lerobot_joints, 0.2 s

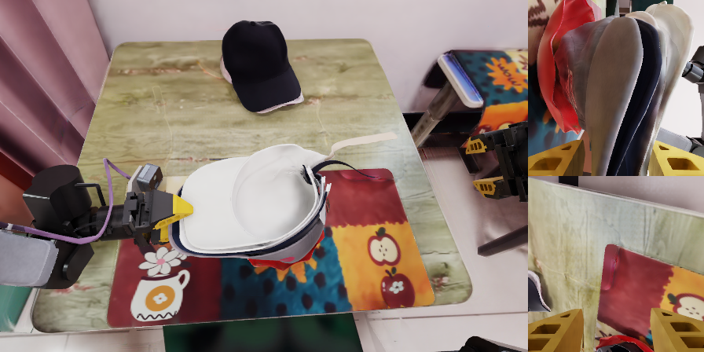R joints -17 72 65 -58 -12 65, 288 -360 186, 45 8 -89, -87 -17 -46, 40. L joints -8 102 22 58 74 -71, 259 112 103, 11 -99 -10, 6 -9 99, 35. Camera 57 2 556, 52 -5 -85, -5 -100 2
{"right_j1.pos": -16.9, "right_j2.pos": 72.4, "right_j3.pos": 65.1, "right_j4.pos": -57.8, "right_j5.pos": -12.2, "right_j6.pos": 64.6, "right_grip.pos": 43, "left_j1.pos": -8.1, "left_j2.pos": 101.7, "left_j3.pos": 21.7, "left_j4.pos": 57.8, "left_j5.pos": 74.1, "left_j6.pos": -71.2, "left_grip.pos": 38}

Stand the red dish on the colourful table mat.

{"right_j1.pos": -16.9, "right_j2.pos": 72.4, "right_j3.pos": 65.1, "right_j4.pos": -57.5, "right_j5.pos": -12.1, "right_j6.pos": 64.7, "right_grip.pos": 43, "left_j1.pos": -8.0, "left_j2.pos": 101.6, "left_j3.pos": 21.4, "left_j4.pos": 58.0, "left_j5.pos": 73.3, "left_j6.pos": -71.5, "left_grip.pos": 0}
